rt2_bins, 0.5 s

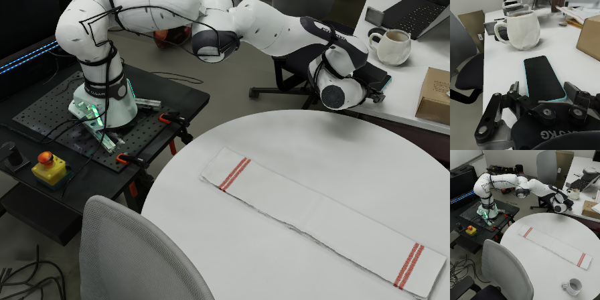R 641 589 4, 12 89 -44, 97 -20 -14, 87. Camera 860 -692 959, -38 58 -72, 85 52 -2

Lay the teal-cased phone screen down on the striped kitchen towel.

0 128 128 128 129 128 128 0
